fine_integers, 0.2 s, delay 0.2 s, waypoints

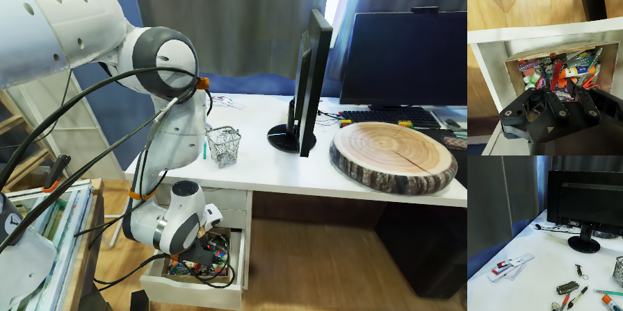R 330 163 -257, 3 6 -100, -88 47 0, 38. Camera 311 -322 500, 23 78 -58, 96 -29 0
33009,16304,-25733,-15830,26396,580,3755

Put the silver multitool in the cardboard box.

32848,16656,-11916,-15852,26270,805,3689
